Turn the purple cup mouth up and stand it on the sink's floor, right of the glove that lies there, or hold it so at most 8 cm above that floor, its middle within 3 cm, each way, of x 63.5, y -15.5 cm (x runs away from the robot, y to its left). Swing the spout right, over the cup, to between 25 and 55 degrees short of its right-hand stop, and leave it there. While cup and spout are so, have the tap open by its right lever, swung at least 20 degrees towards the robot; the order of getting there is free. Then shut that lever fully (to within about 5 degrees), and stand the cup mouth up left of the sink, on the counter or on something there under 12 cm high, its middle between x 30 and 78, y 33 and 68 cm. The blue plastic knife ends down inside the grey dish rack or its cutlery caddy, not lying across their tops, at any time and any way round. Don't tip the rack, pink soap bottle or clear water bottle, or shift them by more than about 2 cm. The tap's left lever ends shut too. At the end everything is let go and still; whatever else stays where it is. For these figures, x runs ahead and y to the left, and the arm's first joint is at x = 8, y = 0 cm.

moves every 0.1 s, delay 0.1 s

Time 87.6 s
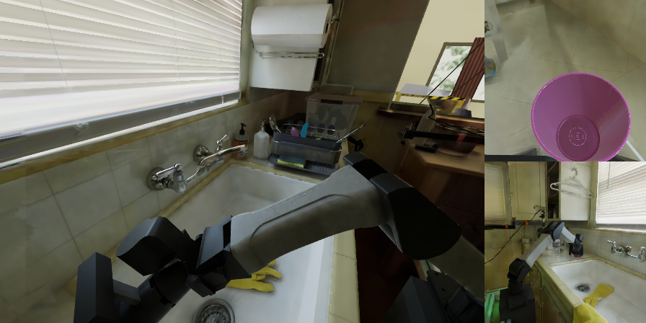C526 R455603281430552451445505583075

R520435525499500508500
R519441521500499508500
R519449516500498506500
R513463509500498505500
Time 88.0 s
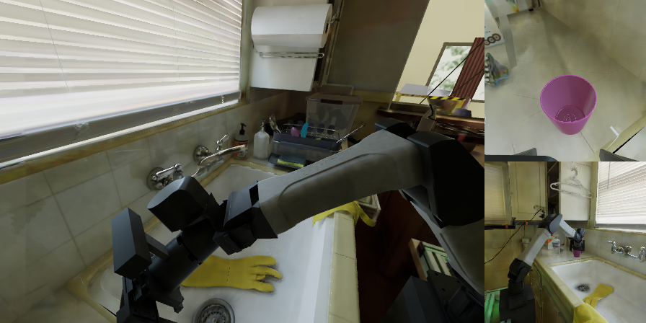C526 R460591288428549452446503584075

R508475505500498504500
R504482502500498503500
R502484502500498503500
R501482502500498504500
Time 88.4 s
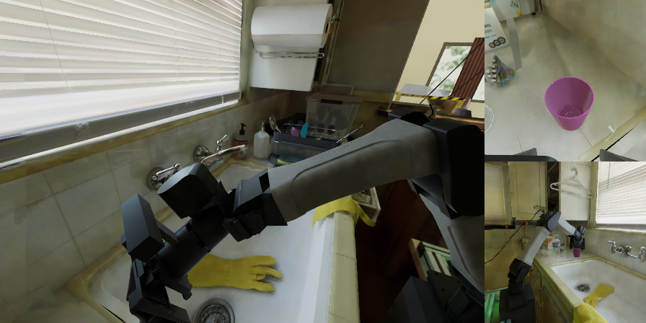C526 R462589288428550451445503584075

R500481502500498504500
R500482503500499504500
R499483503500500504500
R499487502500500503500
